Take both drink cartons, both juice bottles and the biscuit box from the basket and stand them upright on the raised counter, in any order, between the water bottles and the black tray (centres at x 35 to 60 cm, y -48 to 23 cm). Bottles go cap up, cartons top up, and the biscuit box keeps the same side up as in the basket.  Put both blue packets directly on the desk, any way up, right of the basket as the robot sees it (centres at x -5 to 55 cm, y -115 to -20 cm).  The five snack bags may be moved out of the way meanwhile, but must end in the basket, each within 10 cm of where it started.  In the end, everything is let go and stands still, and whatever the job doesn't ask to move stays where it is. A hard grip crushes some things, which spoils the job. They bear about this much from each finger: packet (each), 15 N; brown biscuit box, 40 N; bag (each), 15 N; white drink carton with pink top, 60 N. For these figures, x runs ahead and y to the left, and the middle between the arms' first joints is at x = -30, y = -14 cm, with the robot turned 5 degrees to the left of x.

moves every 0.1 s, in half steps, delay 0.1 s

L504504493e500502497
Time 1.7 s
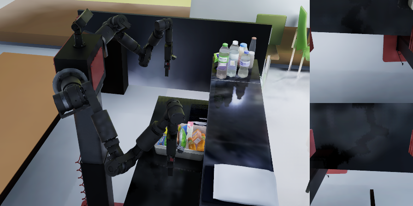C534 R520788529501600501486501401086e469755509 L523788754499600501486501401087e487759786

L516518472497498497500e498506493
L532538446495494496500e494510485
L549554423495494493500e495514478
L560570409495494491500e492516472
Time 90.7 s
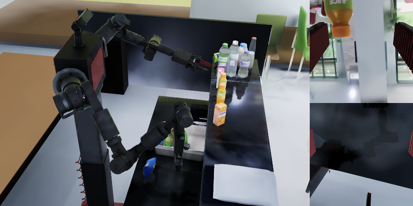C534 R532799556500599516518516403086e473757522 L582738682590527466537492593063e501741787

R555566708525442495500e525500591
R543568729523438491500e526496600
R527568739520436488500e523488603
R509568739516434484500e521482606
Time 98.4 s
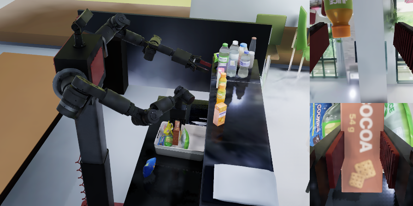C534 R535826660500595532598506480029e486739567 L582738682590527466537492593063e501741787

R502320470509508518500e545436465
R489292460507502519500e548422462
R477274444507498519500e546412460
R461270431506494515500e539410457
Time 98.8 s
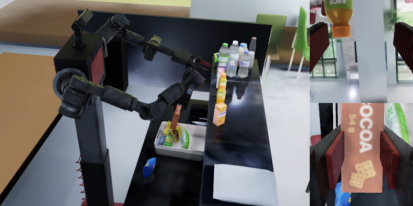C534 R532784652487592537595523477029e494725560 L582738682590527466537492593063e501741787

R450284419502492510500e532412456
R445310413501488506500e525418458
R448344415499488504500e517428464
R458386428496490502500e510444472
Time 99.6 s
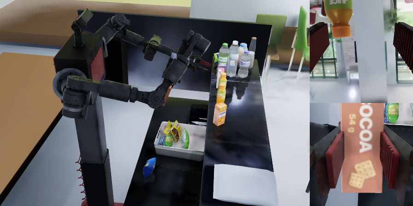C534 R517735629478591535595529487029e501703549 L582738682590527466537492593063e501741787

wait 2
R530510486497512497500e501496483
R607532446491542492500e502486442
R694554380486576483500e496474392
R745560306482598475500e486464361
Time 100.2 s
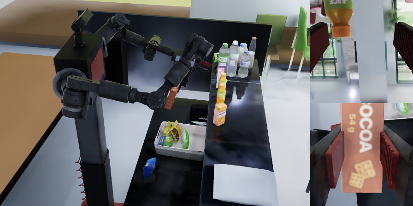C534 R538741618493594534588522458029e500701540 L582738682590527466537492593063e501741787

R650536362487558484500e488476414
R634526336486554483500e480474421
R656522292485570477500e472468406
R620512313487554481500e473474423
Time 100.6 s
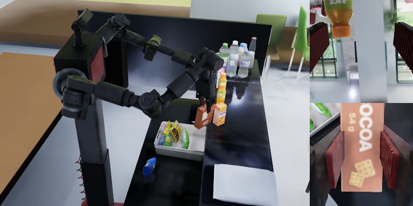C534 R574748579523595519556504417029e497696521 L582738682590527466537492593063e501741787

R545504418494520492500e487488468
R507500482
hold
hold
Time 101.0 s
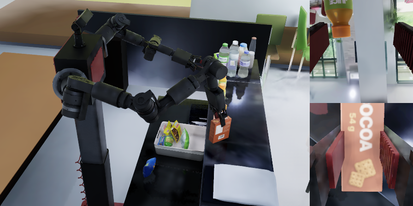C534 R579749569527595515548500412029e495694514 L582738682590527466537492593063e501741787

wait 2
R500508500
R500516500
R500520500
R500520500
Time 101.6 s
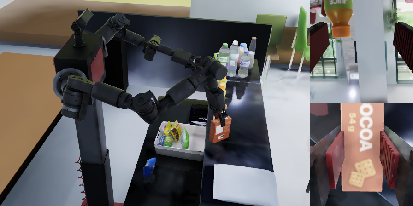C534 R580752569527595515548500412029e494695513 L582738682590527466537492593063e501741787

R500516500
R500510500
R500504500500500500522
R500502500500500500522
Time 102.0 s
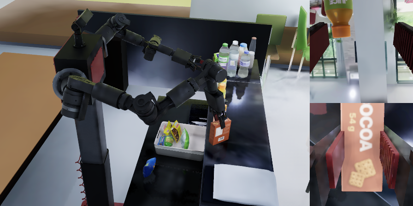C534 R580753569527595515548500412039e494696513 L582738682590527466537492593063e501741787

R500502500500500500517
R500500500500500500505
hold
hold
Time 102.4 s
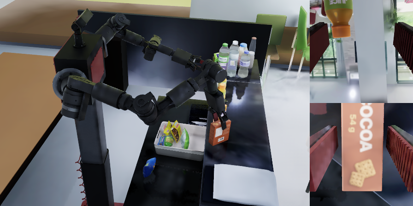C534 R580753569527595515548500412049e494695513 L582738682590527466537492593063e501741787

hold
R500488500
R500476500
R502480501
R500478500
R500474500
R502478501
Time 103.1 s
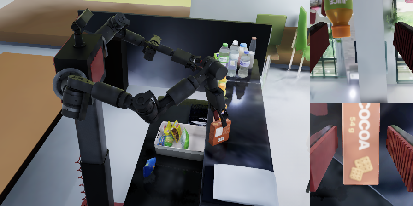C534 R580748569527595515548500412049e495693514 L582738682590527466537492593063e501741787

R500478500500500500495
R500474500500500500495
R502478501500500500495
R500490500500500500493
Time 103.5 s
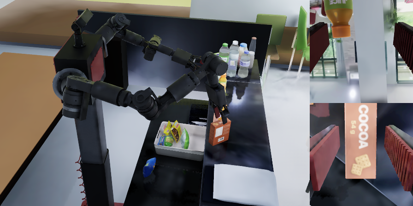C534 R580744569527595515548500412044e495691515 L582738682590527466537492593063e501741787

R500498500500500500493
R500500500500500500495
hold
hold
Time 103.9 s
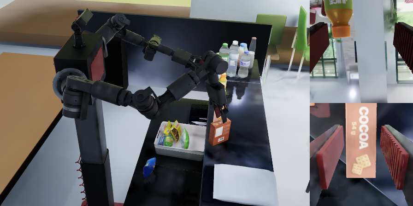C534 R580744569527595515548500412037e496691517 L582738682590527466537492593063e501741787

hold
R471498588500470497500e508502525
R397494745499414492500e521502572
R414494694499434494500e517502558
R418498642498452496500e511500549
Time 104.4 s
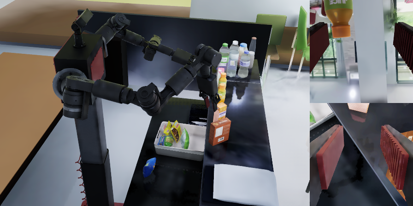C534 R567742601523594525577498437037e497691523 L582738682590527466537492593063e501741787

R451498577498470496500e505500525
R477500533501488498500
hold
hold
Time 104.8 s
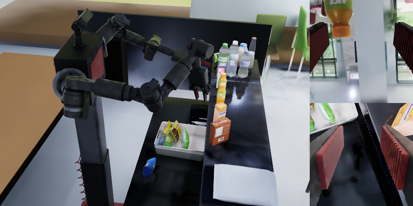C534 R560742609521594527585496447037e499691528 L582738682590527466537492593063e501741787

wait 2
R502518510e502508510
R506572539499498502500e507534526
R502642575496494505500e509566552
R487704606496490505500e505598572
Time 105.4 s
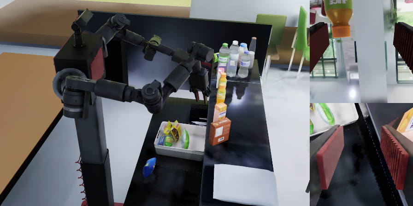C534 R562756617520594526585496448037e499700533 L582738682590527466537492593063e501741787

R459748627498486506500e493624583
R422772643499482504500e476638592
R384772648502478504500e457642592
R351752650505476504500e441636589
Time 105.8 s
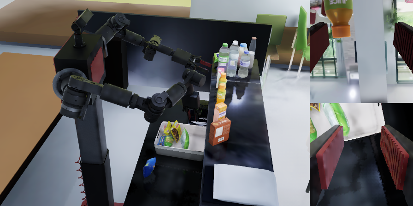C534 R550809646516595528591497459037e495723550 L582738682590527466537492593063e501741787

R334714643506476502500e431618583
R334668624507476501500e429596569
R360616596509482502500e441570549
R409564559506490502500e461542528
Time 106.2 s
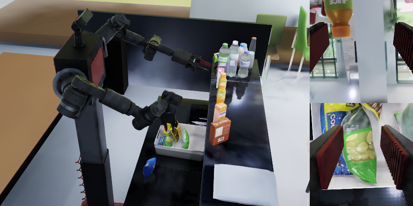C534 R518846671510593535597500474037e484743564 L582738682590527466537492593063e501741787

R462524523e484516510
R492506506
hold
hold
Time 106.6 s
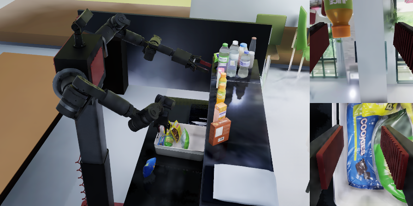C534 R513849674509593536597501475037e480747567 L582738682590527466537492593063e501741787

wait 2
R494504501500498500495
R492510501500498500495
R492514501500500500495
R489514504500500500492
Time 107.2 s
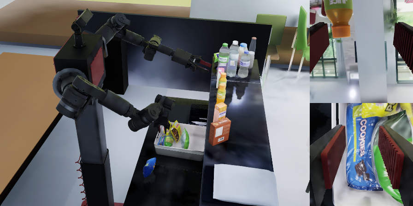C534 R512851675509593536597500476032e479748567 L582738682590527466537492593063e501741787

R487514503500498500495
R487514503500498500492
R493518502500500500492
R497524500500500500495
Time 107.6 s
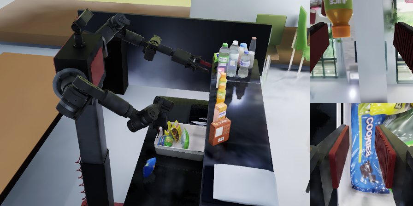C534 R511854675509593536597500476020e478749568 L582738682590527466537492593063e501741787

R498528499500500500492
R500528500500500500494
R499526502500500500495
R497526500
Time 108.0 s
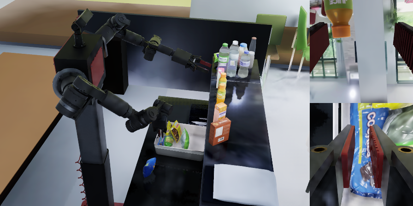C534 R511860675509593536597500477013e476751569 L582738682590527466537492593063e501741787

R501518498500500500508
R507508498500500500508
R508504499500500500515
R508506499500500500511
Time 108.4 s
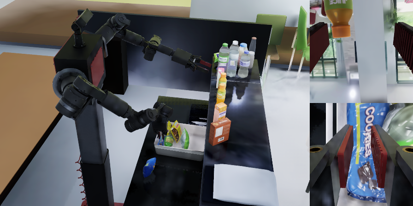C534 R512862674509593536597499477021e475751570 L582738682590527466537492593063e501741787

R508506499502502501516
R508504499502502501512
R504510501500500500508
R502516501
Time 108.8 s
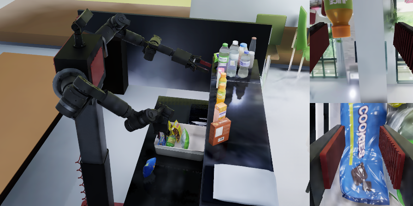C534 R513864674509593536597500477036e475751571 L582738682590527466537492593063e501741787

R499516502
R498516499
R504510498
R511504496
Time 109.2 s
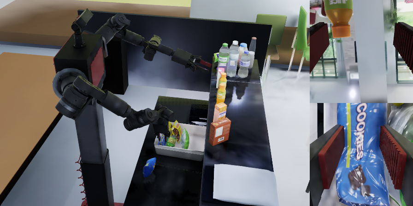C534 R514867674509593536597500477036e474751573 L582738682590527466537492593063e501741787

R514500496
R514500496
R510500498
R507502498
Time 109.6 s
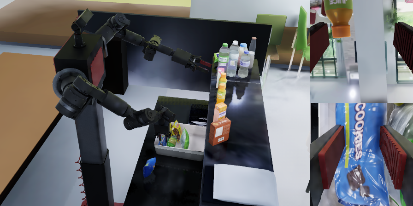C534 R515867674508593537597500476036e474751574 L582738682590527466537492593063e501741787

R510500498
R510500498e506490508
R503500500
R496498502
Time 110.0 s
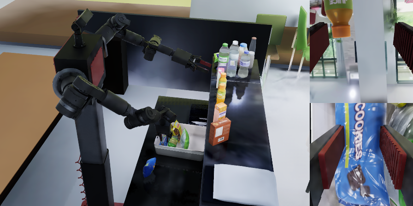C534 R517867674509593537597500476036e474750574 L582738682590527466537492593063e501741787

R493500502
R494500501500500500510
R496500502500500500510
R495500503500500500508
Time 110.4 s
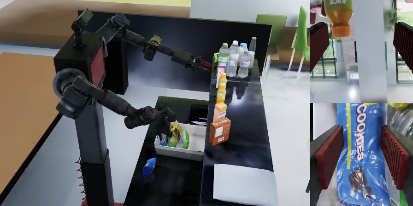C534 R516866674509593537597500476042e475750574 L582738682590527466537492593063e501741787

R496500502
R496500502500500500508
R494500501500500500508
R494500501500498500506
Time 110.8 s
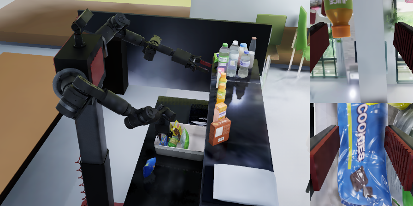C534 R516866675509593537597500476049e475750574 L582738682590527466537492593063e501741787

R496500502
R496498502
R497494500
R500490500
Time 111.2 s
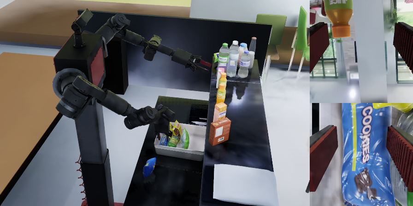C534 R515865675509592537597500477049e475750574 L582738682590527466537492593063e501741787

R500494500
hold
hold
hold
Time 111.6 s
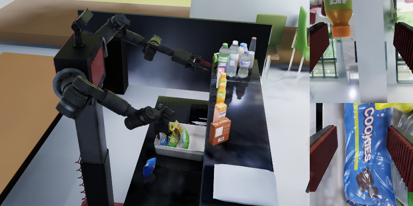C534 R515865675509592537597500477049e475750573 L582738682590527466537492593063e501741787

R500506500
R501512498
R500514497
R498514499
R497514500
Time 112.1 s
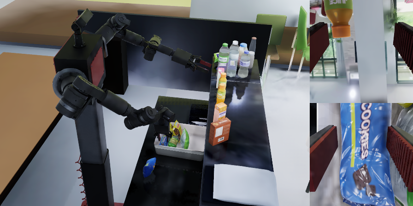C534 R515868674509593536597499477049e474750574 L582738682590527466537492593063e501741787

R497512500
R499512502
R500514500
R499514502
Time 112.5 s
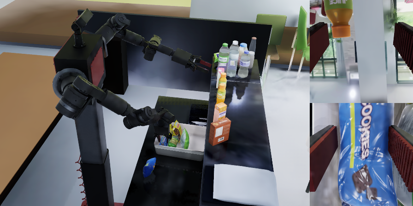C534 R515870674509593536597500477049e473751576 L582738682590527466537492593063e501741787

R500514500
R497508500500500500496
R494502501
R494500501500500500495
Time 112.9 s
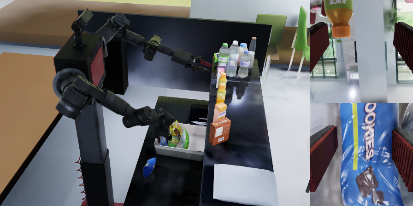C534 R514872674509593537597500477047e472751577 L582738682590527466537492593063e501741787

R496500499500500500495
R497500500500500500495
R500500500500500500495
R500500500500500500495
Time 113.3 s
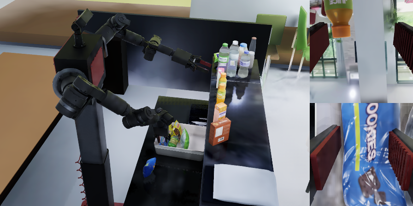C534 R514872674509593537597500477041e472751576 L582738682590527466537492593063e501741787

R500500500500500500495
R499500502500500500495
R500500500500500500495
R500500500500500500495
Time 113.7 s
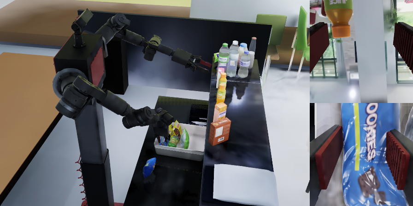C534 R514872674509593537597500477038e472751576 L582738682590527466537492593063e501741787

R500500500500500500495
R500492500500500500508
R500484500
R500482497
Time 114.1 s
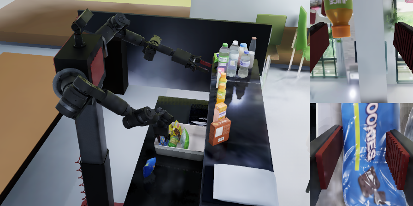C534 R514870675509593537597500477038e473751575 L582738682590527466537492593063e501741787

R500480497
R501480498
R501480498
R500482497
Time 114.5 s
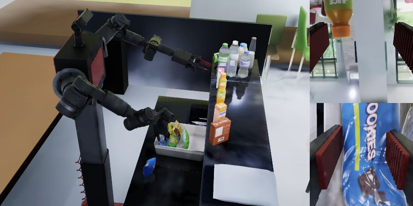C534 R513867674509593537597500476038e474751572 L582738682590527466537492593063e501741787

R500482497
R501480498
R501480498
R500476497
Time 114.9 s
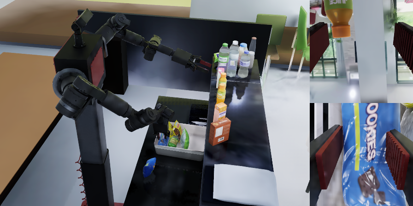C534 R513862673509593537597500476038e476750569 L582738682590527466537492593063e501741787

R501472496
R503482497
R500482497
R498474496
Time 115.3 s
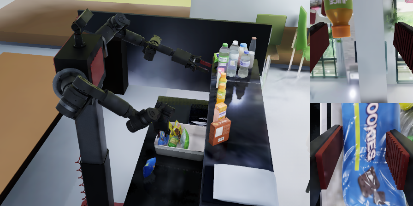C534 R513859673509593537597500476038e478749567 L582738682590527466537492593063e501741787

R500480497
R501480498
R500476497
R500482497
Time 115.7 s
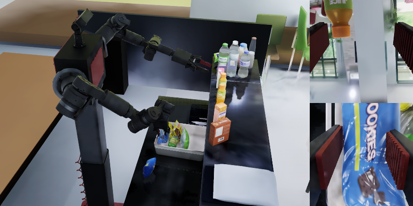C534 R513853672509593537597500477038e480748564 L582738682590527466537492593063e501741787

R500480497
R500474497
R500480497
R501492498
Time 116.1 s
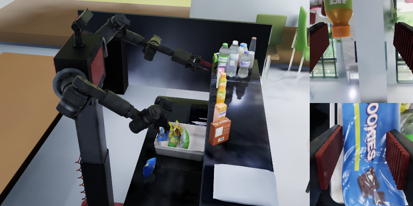C534 R513850671509593537597500477038e481747563 L582738682590527466537492593063e501741787

hold
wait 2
R497494495500500503500e502500494
R492480478499502507500e506500474
R488460456501504511500e511502449
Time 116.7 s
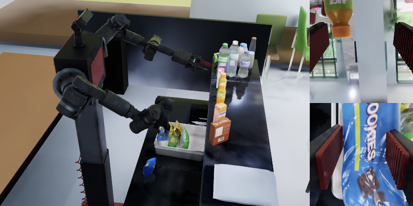C534 R512847670507593536597502477038e482746559 L582738682590527466537492593063e501741787

R484442435500506513500e512500427
R482432412497506513500e512498414
R480428400497504513500e510494407
R477428397495502509500e506492409
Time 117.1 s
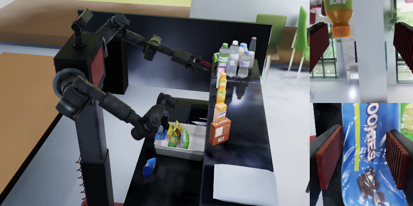C534 R507831651498594535595512473038e484745543 L582738682590527466537492593063e501741787

R478436401493502505500e503490419
R480452418495500503500e500488435
R488472449e499492460
R495490478e498498483
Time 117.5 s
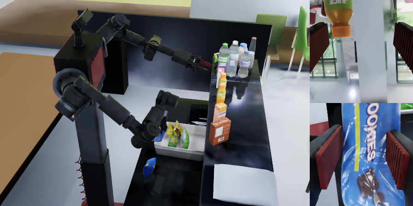C534 R504823637496595532595513472038e485744532 L582738682590527466537492593063e501741787

R499498494
hold
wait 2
R508512496500502500500e498504499
R532546490503512497500e487514487
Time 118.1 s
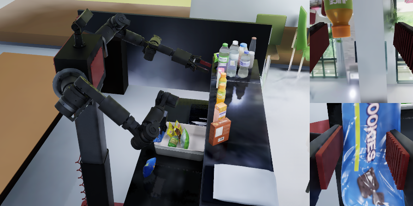C534 R503824636496595532595513471038e483745529 L582738682590527466537492593063e501741787

R560590472502524494500e472526471
R576628444502530491500e461536459
R578648419502532488500e451538449
R570650397500530487500e447536448
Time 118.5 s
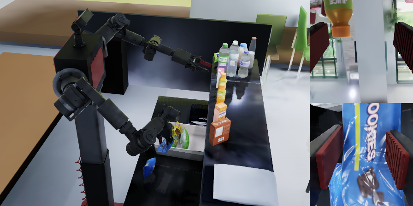C534 R519847627510593534588508453038e477750523 L582738682590527466537492593063e501741787

R554638389497524487500e449532452
R534612400496518489500e457524461
R514570431496510492500e474514475
R503528471e489504488
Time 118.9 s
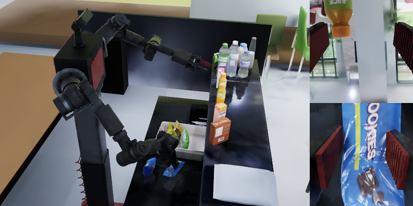C534 R526870607521593530581501442038e469755516 L582738682590527466537492593063e501741787

R499506494
hold
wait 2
R500506500
R500514500
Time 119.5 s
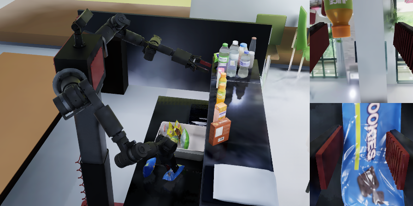C534 R527871607522593530581500441038e468756515 L582738682590527466537492593063e501741787

R500518500
R500516500
R500512500
R500510500
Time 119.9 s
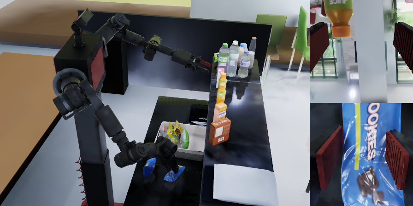C534 R528873607522593530581500441038e468757516 L582738682590527466537492593063e501741787

R499506502500500500522
R500502500500500500522
R498500499500500500517
R498500499500500500505
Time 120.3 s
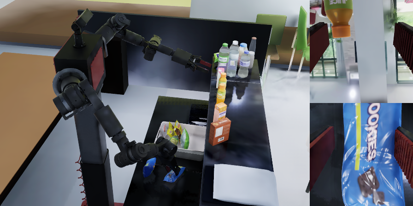C534 R528874607522593530581500441058e468757516 L582738682590527466537492593063e501741787

hold
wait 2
R500488500
R500476500
R500482500
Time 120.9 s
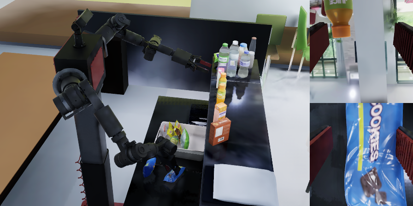C534 R527872607522593531581500441058e468756515 L582738682590527466537492593063e501741787

R500482500
R500476500
R503482500
R503482500
